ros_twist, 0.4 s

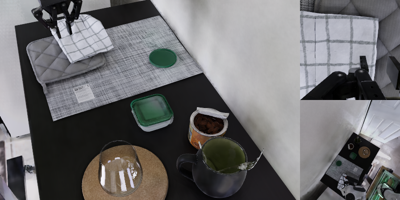R 424 160 98, 2 0 -100, -98 -20 -2, 26. Camera 403 -628 621, 23 64 -73, 94 -34 0

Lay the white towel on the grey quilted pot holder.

twist: {linear: {x: 0.001, y: 0.000, z: 0.001}, angular: {x: 0.00, y: 0.00, z: 0.00}}
gripper: {position: 0.026}
